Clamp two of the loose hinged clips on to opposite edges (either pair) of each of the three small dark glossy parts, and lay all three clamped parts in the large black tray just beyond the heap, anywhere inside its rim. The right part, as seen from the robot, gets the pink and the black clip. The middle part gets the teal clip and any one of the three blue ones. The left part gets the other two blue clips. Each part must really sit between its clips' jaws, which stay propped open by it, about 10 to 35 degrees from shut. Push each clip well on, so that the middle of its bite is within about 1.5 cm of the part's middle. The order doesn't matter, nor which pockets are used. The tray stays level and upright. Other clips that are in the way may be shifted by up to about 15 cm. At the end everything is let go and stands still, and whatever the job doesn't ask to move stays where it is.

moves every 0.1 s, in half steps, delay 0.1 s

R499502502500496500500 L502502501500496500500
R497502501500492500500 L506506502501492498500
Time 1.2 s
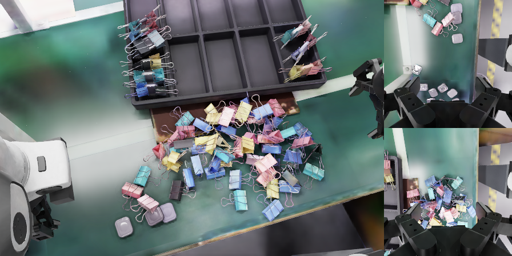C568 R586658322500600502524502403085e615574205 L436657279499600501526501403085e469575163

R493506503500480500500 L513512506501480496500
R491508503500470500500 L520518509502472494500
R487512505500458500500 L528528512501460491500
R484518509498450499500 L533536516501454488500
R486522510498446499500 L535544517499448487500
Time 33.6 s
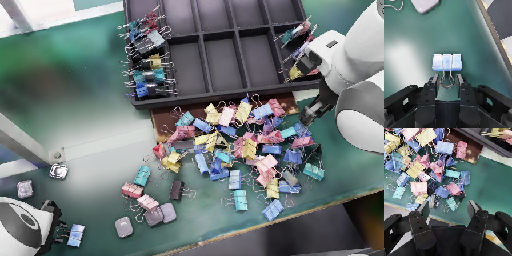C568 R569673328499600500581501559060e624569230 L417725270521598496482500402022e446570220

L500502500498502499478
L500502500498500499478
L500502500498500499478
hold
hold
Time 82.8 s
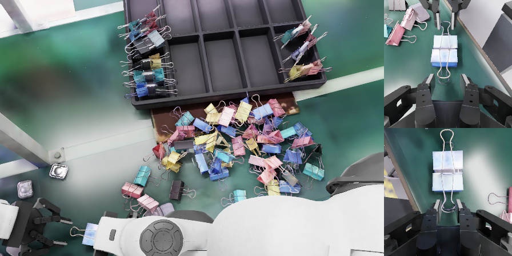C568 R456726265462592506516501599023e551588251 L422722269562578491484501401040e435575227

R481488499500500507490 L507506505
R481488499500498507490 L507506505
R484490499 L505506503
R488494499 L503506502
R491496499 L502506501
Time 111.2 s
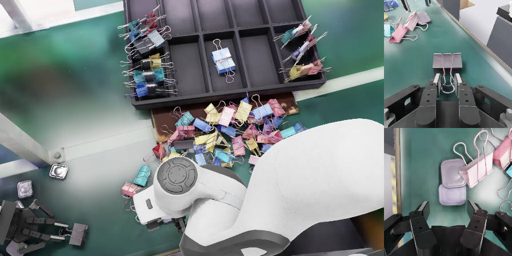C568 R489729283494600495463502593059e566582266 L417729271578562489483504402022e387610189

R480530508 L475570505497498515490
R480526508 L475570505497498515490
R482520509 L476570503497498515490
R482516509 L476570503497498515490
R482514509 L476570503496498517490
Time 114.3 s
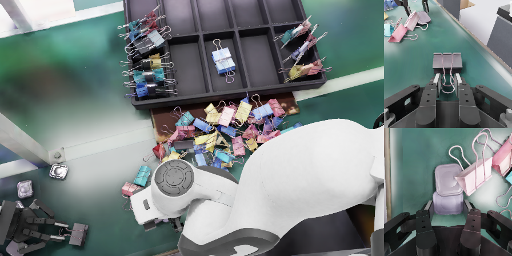C568 R486733284493600497463500593045e562584267 L417729271578562489483504402022e387610189

R500502500500500500460 L476568503497498515490
R499500502499500502460 L476568503497498515490
L476568503497498515490
L476568503497498515490
L476568503497498515490
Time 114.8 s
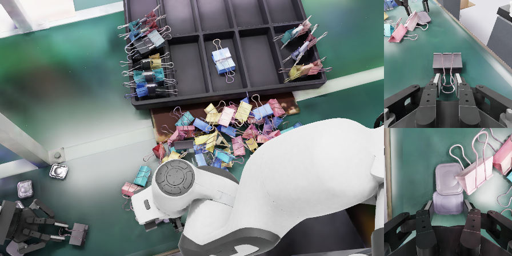C568 R487733284493600496463501593045e562584268 L417729271578562489483504402022e387610189

L476568503496498517490
L476568503496498517490
L476568503497498515490
R502502501 L476568503497498515490
R505502503 L476568503497498515490
R516500509 L476568503497498515490
R525496513 L476568503497498515490
R531478514 L476568503497498515490
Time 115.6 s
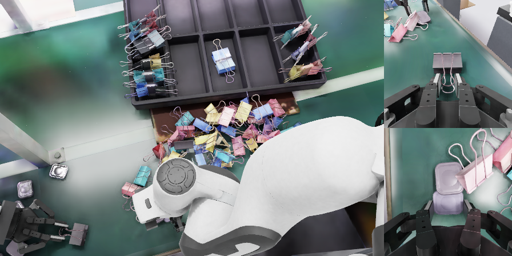C568 R487733284492600496464501593045e564584268 L417729271578562489483504402022e387610189

R537460516 L476568503497498515490
R534430514 L476568503497498515490
R529404511 L476568503497498515490
R524406504 L476568503497498515490
R522416500 L476568503497498515490
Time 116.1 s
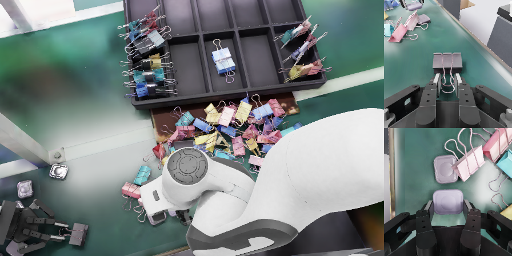C568 R491723287491600496463501593045e570579266 L417729271578562489483504402022e387610189

R518446495 L476568503497498515490
R516472494 L476568503497498515490
R515490493 L476568503497498515490
R511498495 L476568503497498515490
R508498496 L476568503497498515490
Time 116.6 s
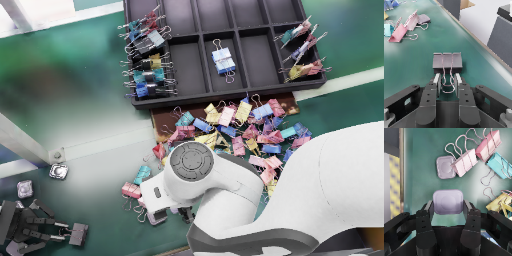C568 R493717287491600497463499593045e576575261 L417729271578562489483504402022e387610189

R505498496 L476568503497498515490
R502496497 L476568503497498515490
R501496498 L476568503497498515490
R501496498 L476568503497498515490
L476568503497498515490
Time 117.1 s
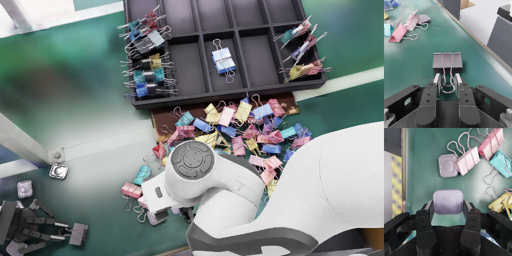C568 R494717287492600496463501593045e576575261 L417729271578562489483504402022e387610189

L476568503497498515490
L476568503497498515490
L476568503497498515490
L476568503497498515490
R491496496499502497490 L476568503497498515490
R483490493499506497490 L476568503497498515490
R457484485501512496490 L476568503497498515490
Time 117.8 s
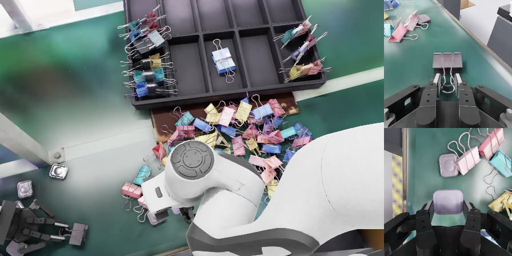C568 R494716286493600496463501593045e576575260 L417729271578562489483504402022e387610189

R431480477499520494490 L476568503497498515490
R410482469500524493490 L476568503497498515490
R396488467501528491490 L476568503497498515490
R399500474501526491490 L476568503497498515490
R397512477501528491490 L476568503497498515490
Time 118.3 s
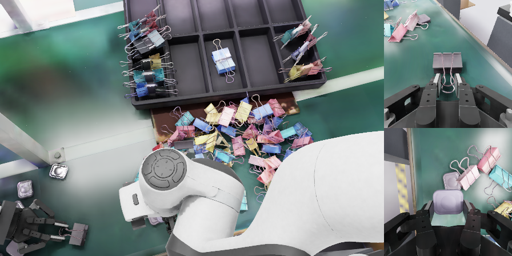C568 R482710279496600496473503596045e572576259 L417729271578562489483504402022e387610189

R395520483502528490490 L476568503497498515490
R395524486502528490490 L476568503497498515490
R392526484502528490490 L476568503497498515490
R389526484504530491490 L476568503496498517490
R391526485505530489490 L476566503496498517490
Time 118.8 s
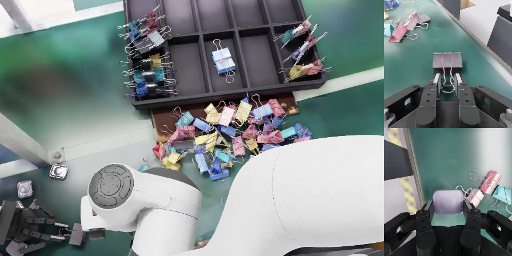C568 R466710272500600495488505599045e563582260 L417729271578562489483504402022e387610189

R391536485507530490490 L476566503497498515490
R391544485508532488490 L476566503497498515490
R404548492507528490490 L476566503497498515490
R415564497507526490490 L476566503497498515490
R427572503508524491490 L476566503497498515490
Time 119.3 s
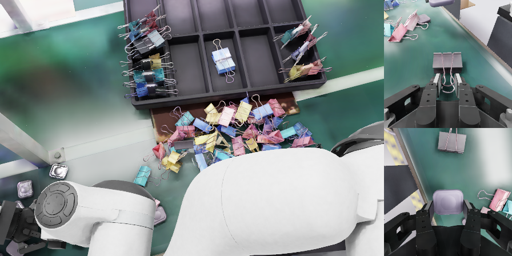C568 R451712266505600494503506600045e552591261 L417729271578562489483504402022e387610189

R438574508508524491490 L476566503497498515490
R452564513509518494490 L476566503497498515490
R461558514509514494490 L476566503497498515490
R469552517509512497490 L476566503497498515490
R473548518509512497490 L476566503497498515490
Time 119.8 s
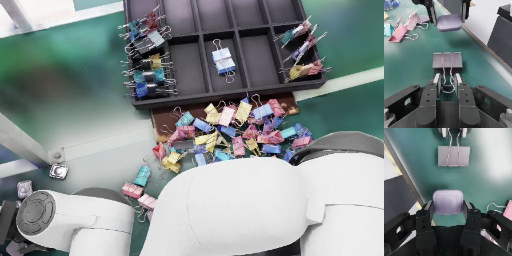C568 R445721264508600494511505599045e544599261 L417730271578562489483504402022e387610189

R477546516509510497490 L476566503497498515490
R479544517509510497490 L476566503497498515490
R480542515509508497490 L476566503497498515490
R481542516511508498490 L476566503497498515490
R484542516511506498490 L476566503497498515490
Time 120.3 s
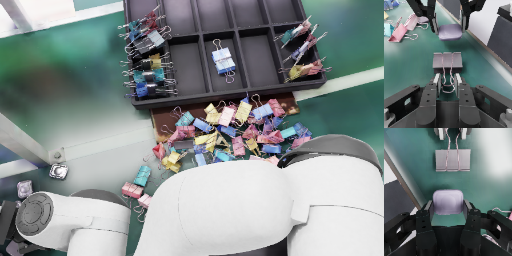C568 R444724264508599494514505599045e542602261 L417730271578562489483504402022e387610189

R484538516510506500490 L476566503497498515490
R484534516510506500490 L476566503497498515490
R483528517510506500490 L476566503497498515490
R483526517510506500490 L476566503497498515490
R483524517509504501490 L476566503497498515490
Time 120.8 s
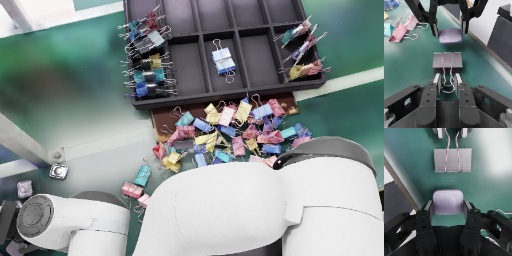C568 R444726264509599494515505599045e540604261 L417730271578562489483504402022e387610189

R484524516510504500490 L476566503497498515490
R486524513507504500490 L476566503497498515490
R488518506 L476566503497498515490
R492510504 L476566503497498515490
R496502502 L476566503497498515490
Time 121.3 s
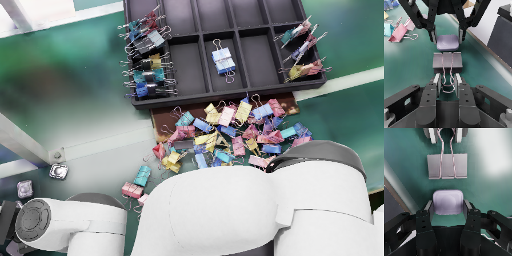C568 R442730266510600498517501599045e539606261 L417730271578562489483504402022e387610189

R498496503 L476566503497498515490
R500494500 L476566503497498515490
R503494499 L476566503497498515490
R504496498 L476566503497498515490
R504498498 L476566503497498515490
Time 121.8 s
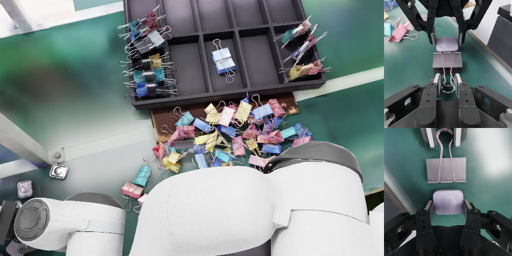C568 R441730266509600498517500599045e538607261 L417730271578562489483504402022e387610189

R504498498 L476566503497498515490
R504498498 L476566503497498515490
R504498498 L476566503497498515490
R504498498 L476566503497498515490
R506498499 L476566503497498515490
R506498499 L476566503497498515490
R506498499 L476566503497498515490
R506498499 L476566503497498515490
R503496499 L476566503497498515490
R503496499 L476566503497498515490
L476566503497498515490
L476566503497498515490
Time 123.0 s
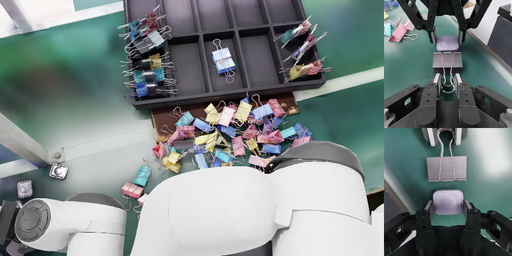C568 R442729266509600498517500599045e539606261 L417730271578562489483504402022e387610189

L476566503497498515490
L476566503497498515490
L476566503497498515490
R496502502 L476566503497498515490
R492504502 L476566503497498515490
R482506502500498500490 L476566503497498515490
R473508503 L476566503497498515490
R462510505500496500490 L476566503497498515490
R454512507 L476566503497498515490
R449516506 L476566503497498515490
R451520505499494497490 L476566503497498515490
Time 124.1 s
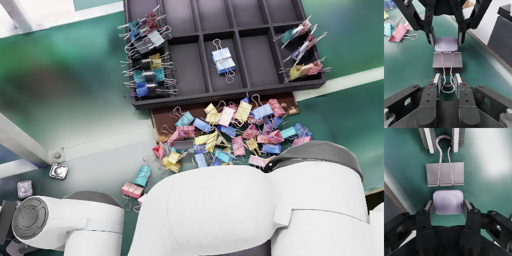C568 R439729267507600498518501598045e538608261 L417730271578562489483504402022e387610189

R456520504499494497490 L476566503497498515490
R464518502499494497490 L476566503497498515490
R472516502501494496490 L476566503497498515490
R480514501501496496490 L476566503497498515490
R483512500501496496490 L479556502498498513490
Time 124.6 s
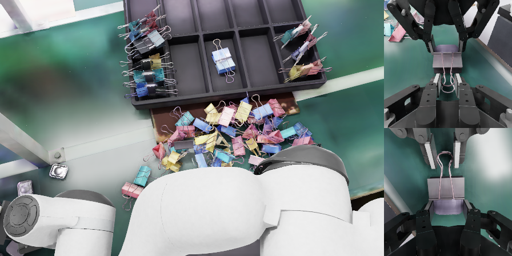C568 R434730268507600498517501599045e536612261 L417730271578562489483504402022e387610189

R484510501501496496490 L482548502498500510490
R484506501501496496490 L483536503499500509490
R482500502 L484526501497500508490
R479488502 L484516501498500506490
R478480504 L483506503
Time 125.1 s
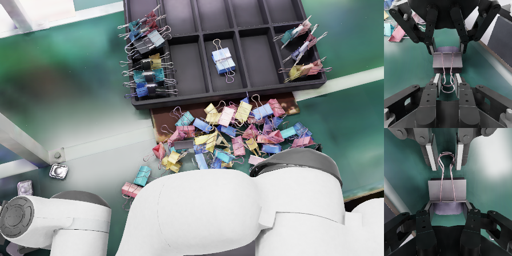C568 R434731267509600498516501599045e535614261 L417729271578562489483504402022e387610189

R481476504 L486494503499500504490
R483474503 L490488500499500502490
R486480503 L493488500
R489486502 L496488499
R494492501 L497494498
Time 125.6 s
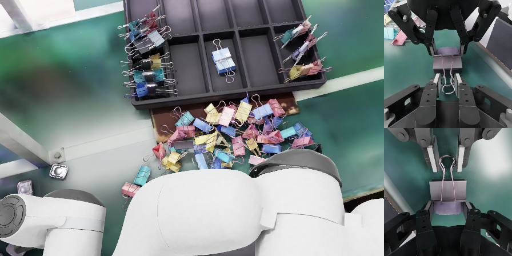C568 R433727268510599498516500599045e535614261 L416726271578562490483506402022e388609188

R501496498
R503496499499500502523
R503496499499500502523
R503496499499500502523
R501496498499500502517 L498502496
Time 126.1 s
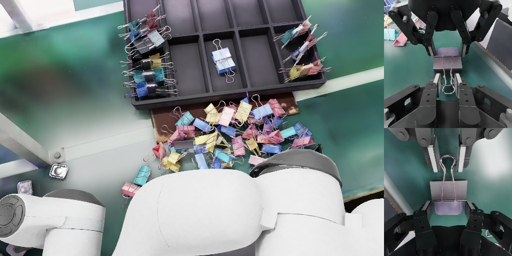C568 R433727268510599498515500599060e535613261 L416726272578562490483506402022e388609188

R500494500499500502508 L499504494
R500494500 L499504494
R500494500 L501504496
R500494500 L502504497
R500494500 L502504497
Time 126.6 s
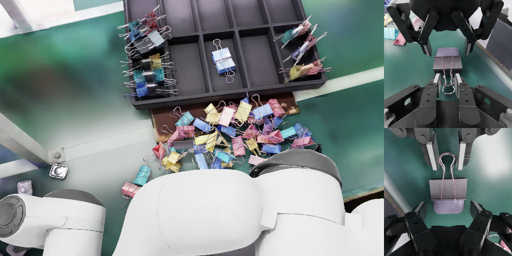C568 R433727268510599498515500599068e535613261 L416726271577562490483505401022e388609188

R500494500 L501504498
R501496498
hold
L498504499
hold
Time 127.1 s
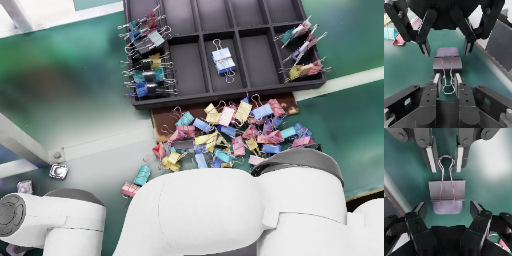C568 R433727268509600498515500599068e535613261 L416726271577562489483504402022e388608188

R501490498
R503480499
R504462501499506502500
R509448501500512500500
R513438502498524499500
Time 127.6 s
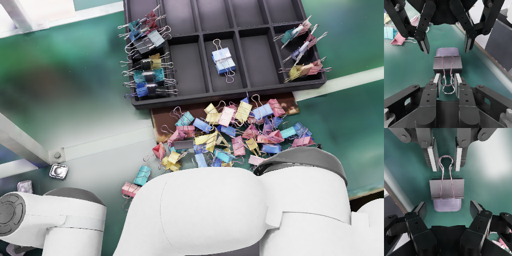C568 R433723268508600497516501599068e536610261 L416726271577562489483504402022e388608188

R516434501498536496500
R520438502497548493500
R522444503496554492500
R524452504497558491500
R524456507497558491500
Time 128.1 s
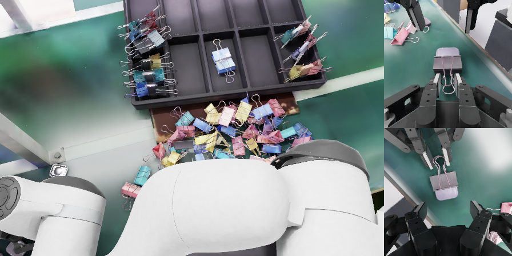C568 R434712268507599492540505592068e540604261 L416726271577562489483504402022e388608188

R528462509498560489470
R533468513499560487470
R540478516499560487474
R544484518499560487483
R550492520497560486492
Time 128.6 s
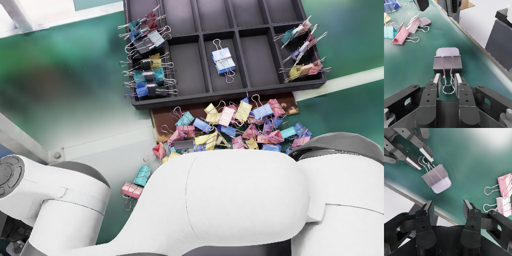C568 R438706271507599486569505573038e544600262 L416726271577563489483504401022e388608188

R551494521497560486500
R553496522497560486500
R550496523499560484500
R548496521500558486500
R547496520500558486500
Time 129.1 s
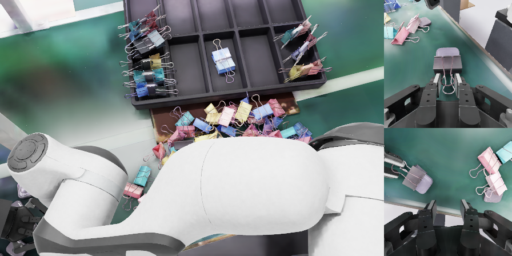C568 R447706275509598480589501545038e548595263 L416726271577563489483504401022e388608188

R545494519499558484500
R545494519499560484500
R544494521499558484500
R546494522500558483500
R544496521500558483500
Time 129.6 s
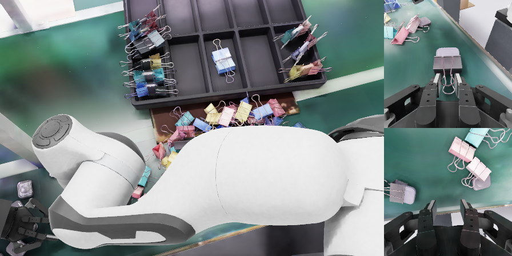C568 R455706280509596474599494513038e551592264 L416726271577563489483504402022e388608188

R544498518498558482500
R540504516498558482500
R537510513499558480500
R529516511499554480500
R520520506498548482500
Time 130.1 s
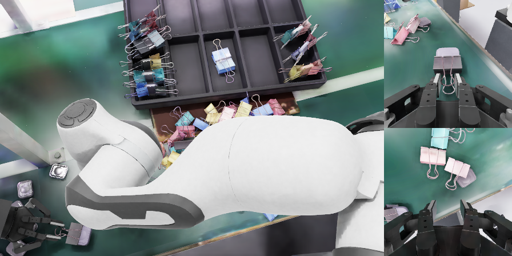C568 R462708283509595469597484480038e554590265 L416726271577563489483504402022e388608188

R512520504499542484500
R503514502501528488500
R499514502502524490500
R496516502501524491500
R495520504500526490500
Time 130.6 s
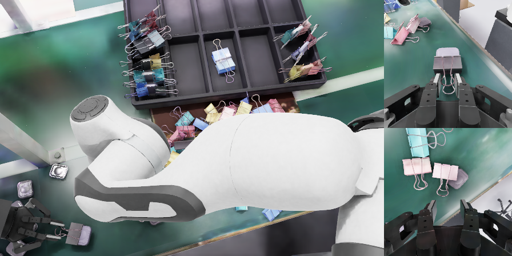C568 R465710284510594466590477464038e554590265 L416726271577563489483504402022e388608188

R494520505501524491500
R493522507501522491500
R491522506501520491500
R489518505502516494500
R488514504502512494500
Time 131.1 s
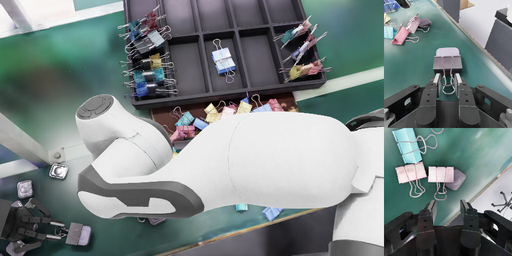C568 R467713284510593465585474455038e554590266 L416726271577563489483504402022e388608188

R486510503502508497500
R486508503502506497500
R486508503502506497500
R486508503502506497500
R486508503
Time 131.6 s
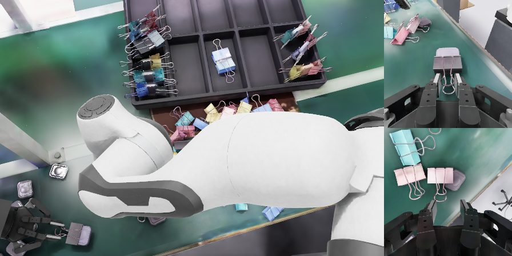C568 R467713284510593464584473453038e553591266 L416726271577563489483504402022e388608188

R486508503
R488504504
R491502503
R496500502
hold
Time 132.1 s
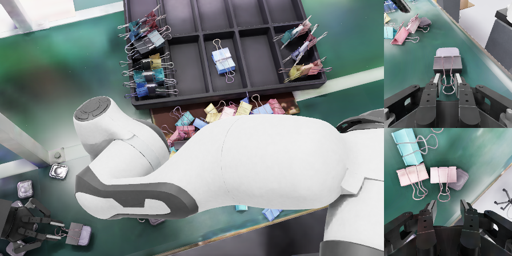C568 R464714285510593465583473451038e552592266 L416726271577563489483504402022e388608188

R504498501
R504498501
R506498499
R504498498
R504498498
R504498498
R504498498
R504498498
R503498499
hold
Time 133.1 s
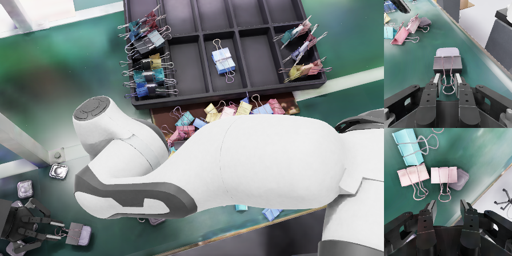C568 R465714285510593465583473451038e552592266 L416726271577563489483504402022e388608188

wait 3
R502504501 L499498502502500501490
R503510499 L497498501503500507490
R504524498499500502500 L493494503504500515490
R505534496498500503500 L491492503507500522490
R503538495 L491490503507498525490
R501538496 L490488498506496526490
R498536496498500506500 L494486491503496524490
R496532495500498507500 L497484486501498523490
